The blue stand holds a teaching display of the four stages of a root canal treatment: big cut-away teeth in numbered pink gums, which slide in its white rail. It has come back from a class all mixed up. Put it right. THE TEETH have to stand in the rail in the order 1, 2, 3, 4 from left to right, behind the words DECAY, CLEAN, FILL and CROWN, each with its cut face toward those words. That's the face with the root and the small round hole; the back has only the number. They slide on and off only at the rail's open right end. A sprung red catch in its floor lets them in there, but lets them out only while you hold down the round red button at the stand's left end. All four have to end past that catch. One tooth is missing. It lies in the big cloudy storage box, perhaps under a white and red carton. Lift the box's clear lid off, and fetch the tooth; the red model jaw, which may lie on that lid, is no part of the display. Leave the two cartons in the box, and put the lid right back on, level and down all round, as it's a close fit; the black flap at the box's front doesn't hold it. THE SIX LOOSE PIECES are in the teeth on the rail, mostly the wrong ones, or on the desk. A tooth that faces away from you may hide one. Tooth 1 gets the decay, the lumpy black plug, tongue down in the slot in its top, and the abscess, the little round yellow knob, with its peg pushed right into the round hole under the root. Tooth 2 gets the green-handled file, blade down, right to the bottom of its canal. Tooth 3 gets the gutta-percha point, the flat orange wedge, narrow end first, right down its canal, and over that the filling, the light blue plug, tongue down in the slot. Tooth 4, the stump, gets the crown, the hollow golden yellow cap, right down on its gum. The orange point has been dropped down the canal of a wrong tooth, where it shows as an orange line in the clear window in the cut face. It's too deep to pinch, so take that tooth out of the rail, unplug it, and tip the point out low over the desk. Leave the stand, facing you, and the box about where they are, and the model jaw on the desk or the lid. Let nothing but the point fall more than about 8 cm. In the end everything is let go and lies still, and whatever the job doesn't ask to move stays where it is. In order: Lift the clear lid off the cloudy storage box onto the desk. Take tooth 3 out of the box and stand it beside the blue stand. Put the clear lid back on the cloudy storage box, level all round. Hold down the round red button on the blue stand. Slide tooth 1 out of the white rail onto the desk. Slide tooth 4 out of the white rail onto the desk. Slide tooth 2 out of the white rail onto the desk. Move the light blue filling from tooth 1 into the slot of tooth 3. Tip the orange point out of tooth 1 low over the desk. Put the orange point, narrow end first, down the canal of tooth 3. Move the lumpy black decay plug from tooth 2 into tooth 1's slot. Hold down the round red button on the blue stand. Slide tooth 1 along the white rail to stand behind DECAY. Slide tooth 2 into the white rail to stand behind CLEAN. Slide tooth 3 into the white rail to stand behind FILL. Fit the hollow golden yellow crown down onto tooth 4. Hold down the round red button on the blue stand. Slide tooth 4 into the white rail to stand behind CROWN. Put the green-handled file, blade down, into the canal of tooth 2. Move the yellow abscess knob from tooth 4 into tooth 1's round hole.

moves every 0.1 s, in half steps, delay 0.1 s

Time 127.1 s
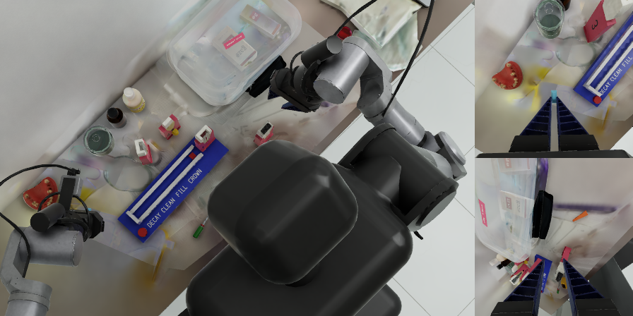C579 R523834348465593511579536450036e593788302 L411844283502594534600501492012e413747203

R540516518479532502495
R540516518479534502500e524484503
R539518517480534504500e530480503
R543522518482532502500
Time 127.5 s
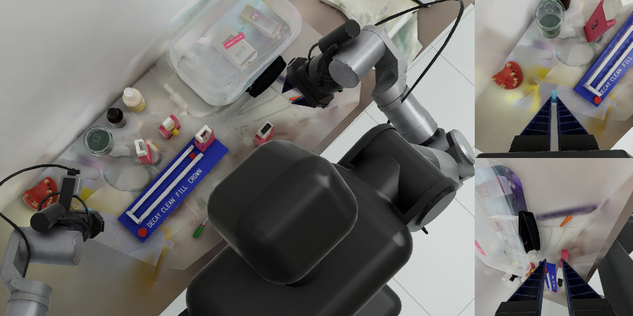C579 R530837352464593505564529429032e596786303 L411844283502594534600501492012e413747203

R540524515479534502500
R537524516479534502500
R535526516480534504500e514490499
R533528514480534504500e516488501
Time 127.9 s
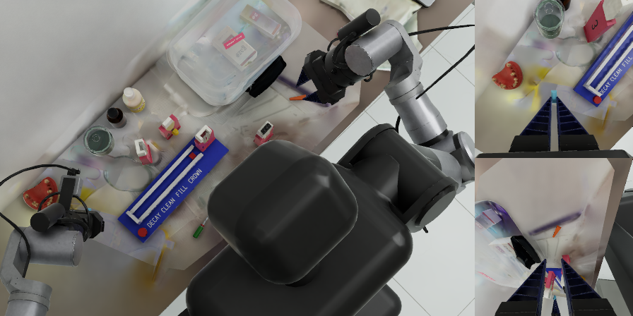C579 R537841356462593500544518412032e598785302 L411844283502594534600501492012e413747203

R524520506489520500500
R517518505490518502500
R516520506486522503500
R517522508486520503500
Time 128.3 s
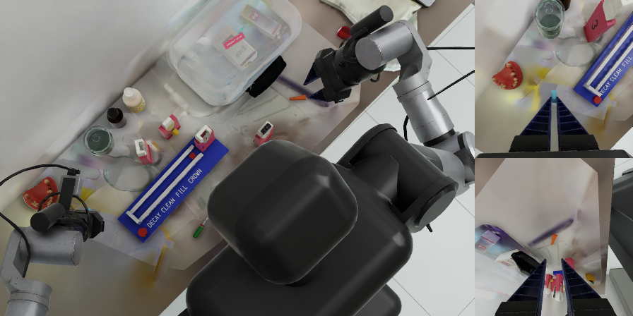C579 R542845357461592497529510405032e599784302 L411844283502594534600501492012e413747203

R509512505493512502500
R504510504496510502500e506496500
R503512503494512503500e506496500
R508516500492510500500
